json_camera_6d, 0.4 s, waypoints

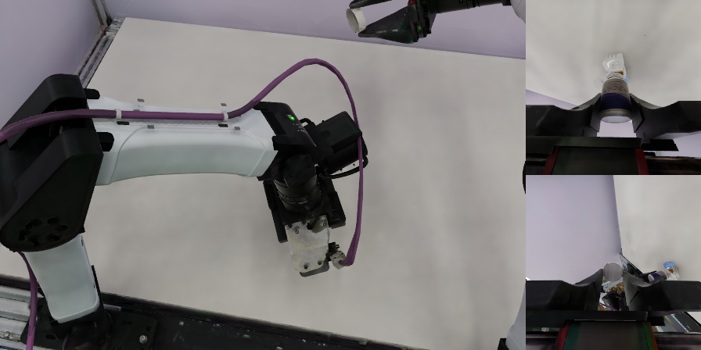R 150 -236 630, -83 -5 55, 37 69 62, 38. L 68 39 712, 21 44 87, -95 29 9, 50. Camera 699, -1 -55 -84
{"right": {"position": [0.150, -0.236, 0.630], "rotation": [0.409, -0.725, 0.554, 0.372, 0.687, 0.624], "gripper": 0.038}, "left": {"position": [0.068, 0.039, 0.712], "rotation": [0.213, 0.852, -0.479, -0.954, 0.288, 0.088], "gripper": 0.050}}

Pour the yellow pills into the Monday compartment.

{"right": {"position": [0.150, -0.237, 0.630], "rotation": [0.403, -0.730, 0.552, 0.376, 0.682, 0.628], "gripper": 0.000}, "left": {"position": [0.069, 0.032, 0.711], "rotation": [0.257, 0.881, -0.398, -0.887, 0.379, 0.264], "gripper": 0.007}}
